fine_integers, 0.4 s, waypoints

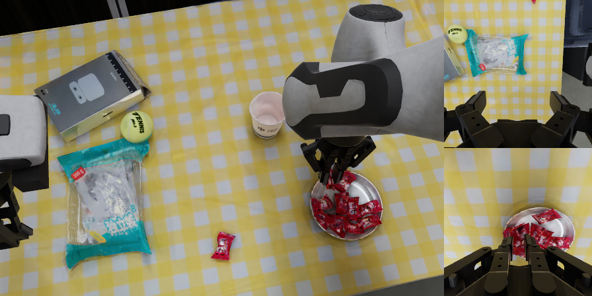R 382 -208 79, -34 7 -94, 0 -100 -7, 15. L 332 252 321, 2 -2 -100, -100 -1 -2, 85. Camera 114 35 880, 40 -6 -91, -16 -99 0
38223,-20800,7912,-30255,-132,5243,1517,33164,25234,32120,22265,-22135,365,8498

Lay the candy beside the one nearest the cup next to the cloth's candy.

34952,-12825,10929,-30533,7424,-42,8,33159,25234,32116,22264,-22135,363,8500
